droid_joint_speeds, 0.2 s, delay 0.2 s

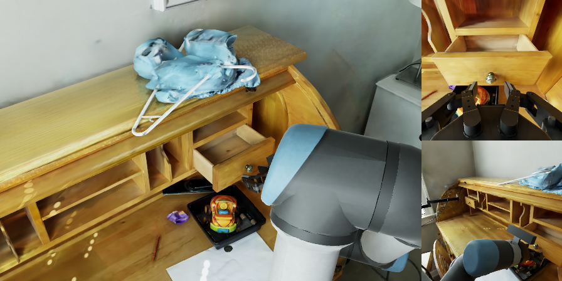R joints -220 -65 125 -191 -42 -40, 632 -117 28, 82 28 -50, 32 -95 -1, 51. Camera -105 258 798, 74 -25 -62, -33 -95 0

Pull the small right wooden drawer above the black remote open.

[-0.19, -0.29, 0.16, 0.31, 0.12, -0.23, 0.40]
